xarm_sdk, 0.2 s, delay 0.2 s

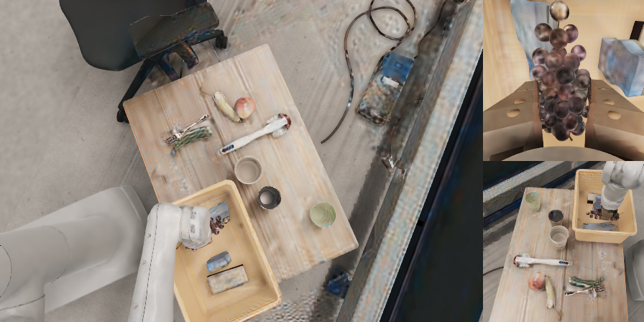R 400 -129 129, -4 -17 -98, -1 -98 17, 52. Camera 543 -81 1085, 6 10 -99, 91 -42 1
arm.set_servo_cartesian([400.0, -129.5, 128.7, 170.0, 2.4, -0.8])
arm.set_gripper_position(328)

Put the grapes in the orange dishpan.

arm.set_servo_cartesian([393.3, -138.2, 57.6, 170.1, 3.4, -1.4])
arm.set_gripper_position(71)
